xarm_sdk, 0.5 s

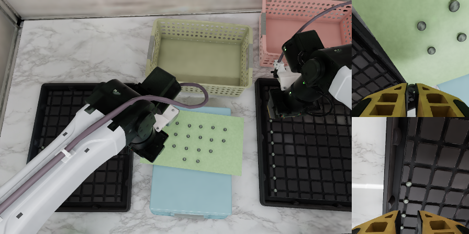R 352 -238 87, 0 0 -100, 9 -100 0, 18. L 267 105 128, 0 0 -100, -60 -80 0, 7. Camera 145 32 694, 32 0 -95, -3 -100 -1
right.set_servo_cartesian([352.0, -237.6, 86.9, 180.0, 0.0, 5.3])
right.set_gripper_position(163)
left.set_servo_cartesian([267.3, 105.2, 127.9, 179.9, -0.2, -36.6])
left.set_gripper_position(64)

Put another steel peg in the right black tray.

right.set_servo_cartesian([337.7, -206.2, 133.1, 180.6, -2.3, 13.2])
right.set_gripper_position(164)
left.set_servo_cartesian([272.4, 186.6, 142.5, 180.0, -0.2, -30.5])
left.set_gripper_position(23)
